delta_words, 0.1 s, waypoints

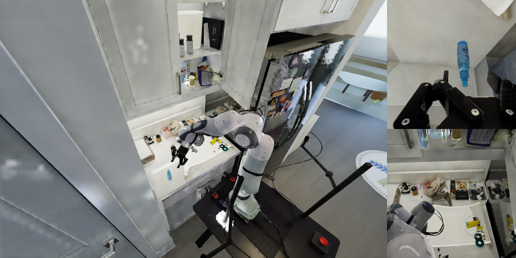R -138 971 697, -49 75 -45, 68 0 -73, 69. Camera 1099, 0 66 75, 100 0 0

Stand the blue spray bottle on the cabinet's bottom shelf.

R right 1 down 10 near 7 tipaway 0 close 1
